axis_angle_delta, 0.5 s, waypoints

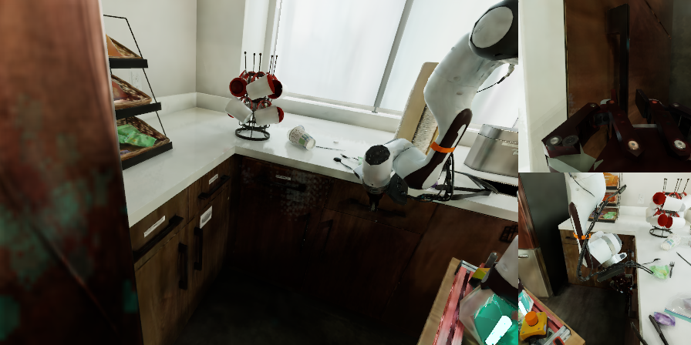R 396 -335 -101, 3 -62 -78, -36 72 -59, 30. Camera 152 653 389, 61 -67 -42, -69 -71 12

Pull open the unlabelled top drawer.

position: 0.5 -1.4 -2.1; rotation: -0.05 0.99 -0.12 0.5; gripper: 0.0
